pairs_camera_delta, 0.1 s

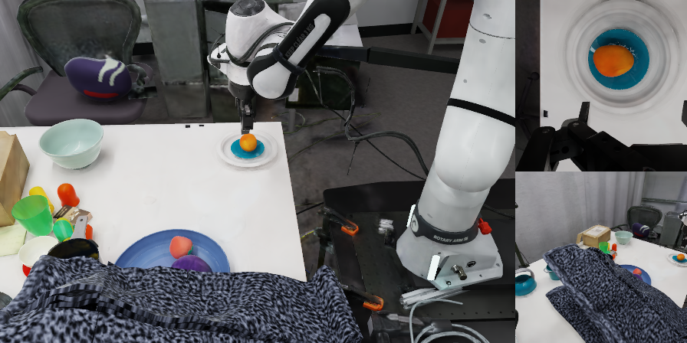R -38 -135 1124, -5 56 82, 18 82 -55, 87. Camera 779, 0 -75 -66

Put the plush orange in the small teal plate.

position x=+9 y=+7 z=-7 rotation rx=-1.4 ry=+0.8 rz=-0.1 grip=+1
